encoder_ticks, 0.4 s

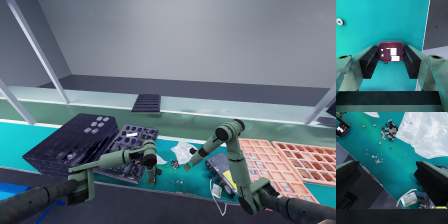R joints 128 -100 -92 -111 11 129 -6, 467 -143 168, 23 19 -96, 60 -80 -1, 75. L joints 42 97 -30 -79 -41 97 20, 460 81 14, -1 0 -100, -98 18 0, 39. Torso joints 675. Base. Camera 101 4 780, 82 -2 -57, -2 -100 1
3508,914,997,785,2176,3515,1978,75,2527,3157,1707,1150,1578,3156,2277,39,675,0,0,2048

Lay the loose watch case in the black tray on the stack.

3508,914,997,785,2176,3515,1978,75,2499,3156,1684,1103,1553,3216,2252,31,675,0,0,2048
